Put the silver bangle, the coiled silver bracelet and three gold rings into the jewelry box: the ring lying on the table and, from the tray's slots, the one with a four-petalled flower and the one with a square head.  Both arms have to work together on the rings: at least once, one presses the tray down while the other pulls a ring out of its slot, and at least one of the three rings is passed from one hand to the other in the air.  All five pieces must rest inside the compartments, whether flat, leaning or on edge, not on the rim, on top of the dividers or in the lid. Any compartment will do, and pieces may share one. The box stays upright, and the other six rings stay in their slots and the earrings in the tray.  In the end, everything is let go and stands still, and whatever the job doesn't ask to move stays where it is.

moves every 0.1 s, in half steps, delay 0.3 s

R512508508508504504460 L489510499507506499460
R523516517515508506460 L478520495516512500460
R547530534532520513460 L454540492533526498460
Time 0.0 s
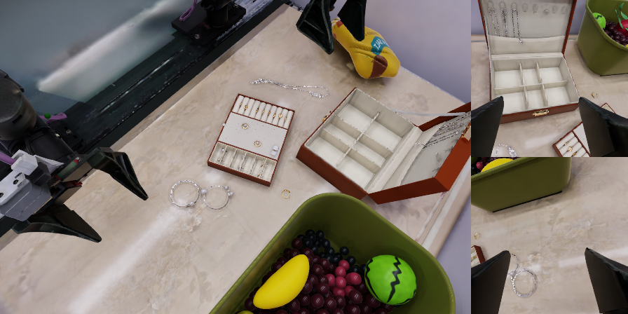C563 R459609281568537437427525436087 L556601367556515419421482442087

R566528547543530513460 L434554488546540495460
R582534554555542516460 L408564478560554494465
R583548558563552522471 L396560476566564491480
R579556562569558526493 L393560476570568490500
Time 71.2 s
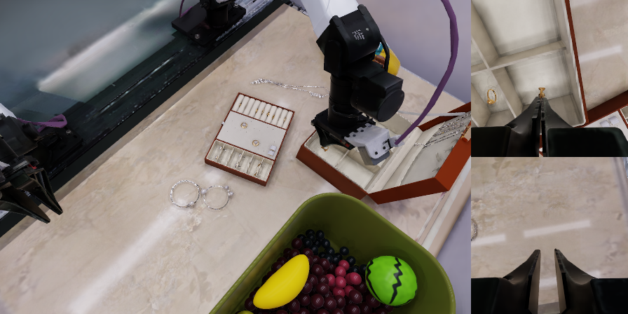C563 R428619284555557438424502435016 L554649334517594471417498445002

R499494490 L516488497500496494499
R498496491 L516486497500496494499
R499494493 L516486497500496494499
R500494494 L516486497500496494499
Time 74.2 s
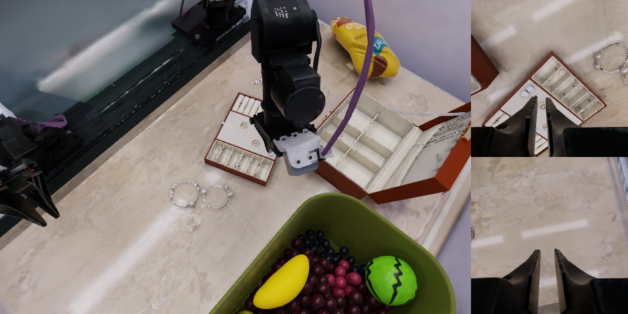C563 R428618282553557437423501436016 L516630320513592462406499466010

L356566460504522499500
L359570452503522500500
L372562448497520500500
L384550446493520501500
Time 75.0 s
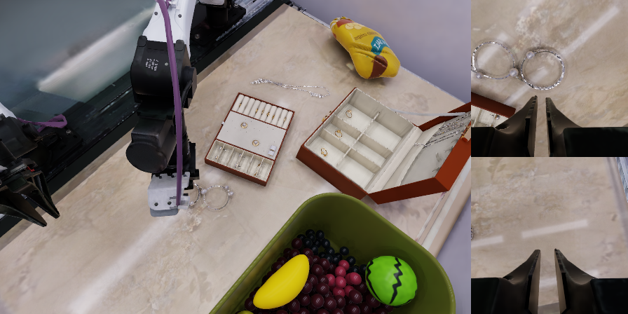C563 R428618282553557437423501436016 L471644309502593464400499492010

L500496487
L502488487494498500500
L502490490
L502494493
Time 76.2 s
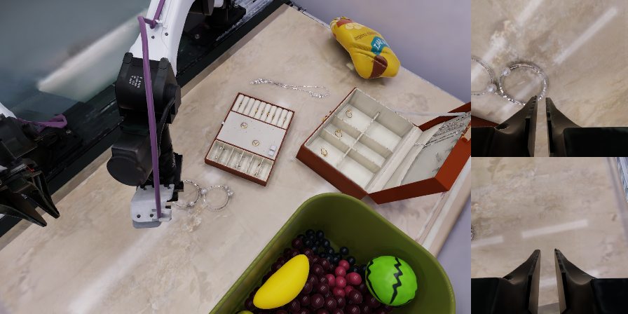C563 R428618282553557437423501436016 L468647306502593462400499492010

hold
L496518501503502500513
L488534502504504499513
L488544502507504499510
L490548503509502498500
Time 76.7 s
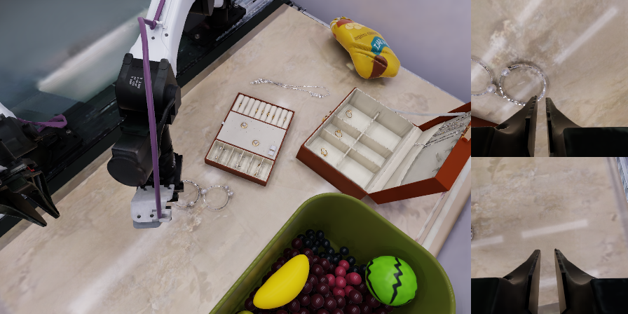C563 R428618282553557437423501436016 L468647306502593463400499492013

L491544502509502498500
L490536501504502499500
L491522502504502499500
L491518505
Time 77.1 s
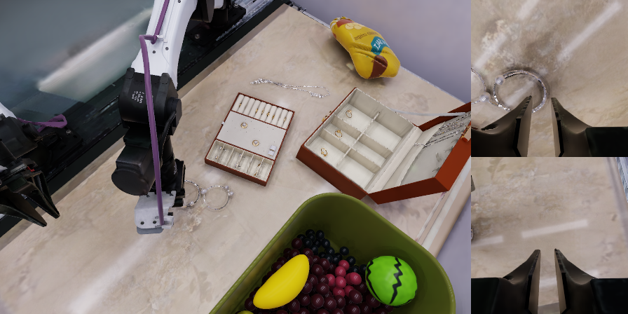C563 R428618282553557437423501436016 L468655306503594467400500492023

L491524508504502499500
L492528509507502499500
L491528511507502499500
L491528511507502499500
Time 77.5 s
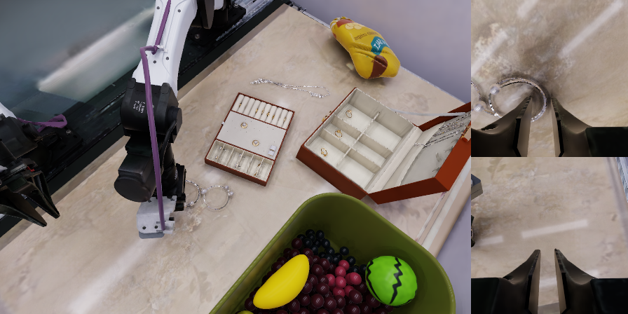C563 R428618282553557437423501436016 L468657305503594467400500492023

L492528512507502499500
L492528512507502499500
L492528512507502499500
L492528512507502499500
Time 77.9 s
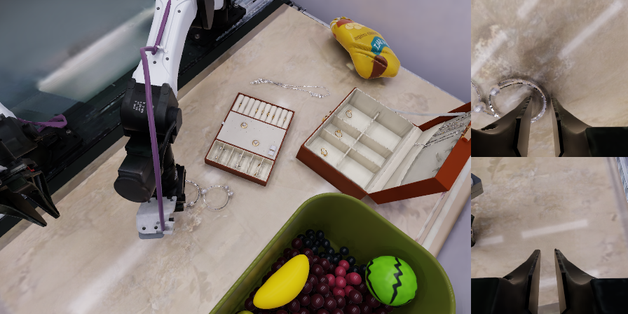C563 R428618282553557437423501436016 L468657305503594467400501492023

L493528514507502499500
L492528512507502499500
L492526512507502499500
L492528512507502499500
L492526512507502499500
L493528514507502499500
L493528514507502499500
L493528514507502499477
L492528512507502499477
L496528514507502499485
L501528517510502499500
L500528516510502499500
L500526516510502499500
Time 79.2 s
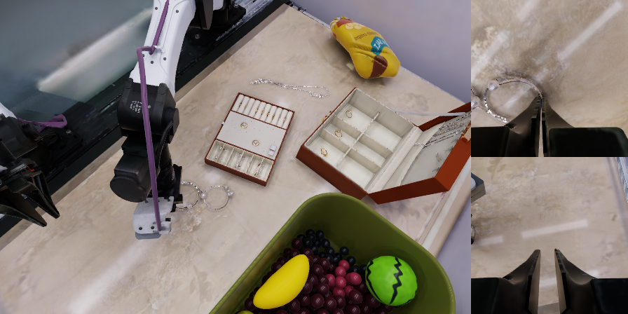C563 R428618282553557437423501436016 L467657305503594466400501492002

L500526516510502499498
L500526516510502499498
L503516510506502500498
L507506505503500500498
L508490504501500502498
L508472504498500501498
L508444504494500502498
L505416503487500503498
L529380512481494506498
L551346523477486507498
L591328530472472510498
L627320526465458514498
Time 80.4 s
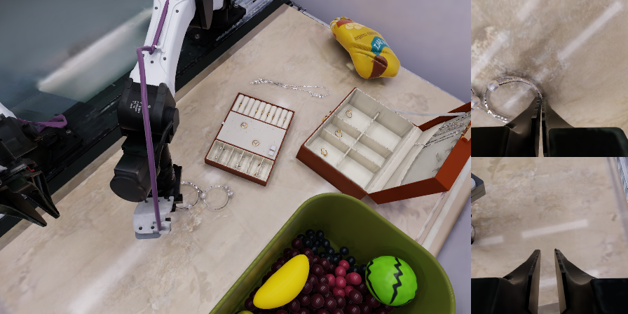C563 R428618282553557437423501436016 L467657306503594467400501492002

L653334532465448514498
L659356539468446514498
L650376544470448515498
L641388548473450515498
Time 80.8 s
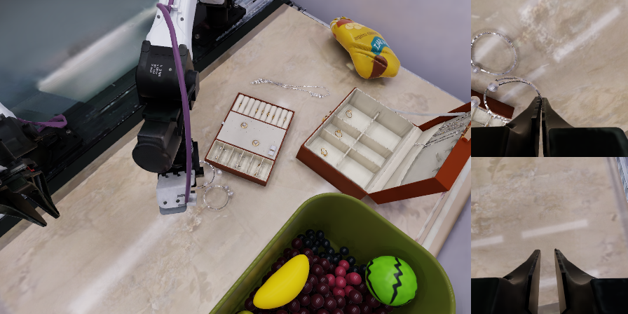C563 R428618282553557437423501436016 L483642314507593463403498476002

L639396553473450515498
L642398553472450513498
L647410556471448512498
L649420558469448513498
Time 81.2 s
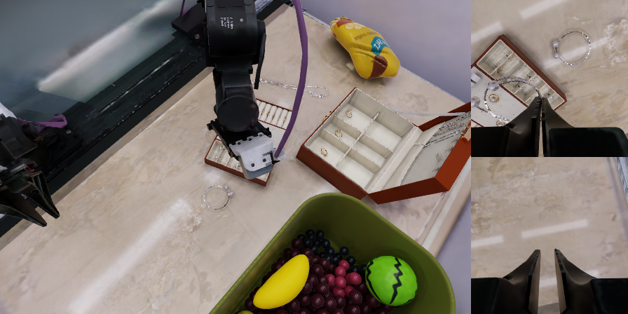C563 R428618282553557437423501436016 L507633323513591462414492450002

L647434559468448512498
L646444557467450510498
L643454554467450507498
L642460550465452506498
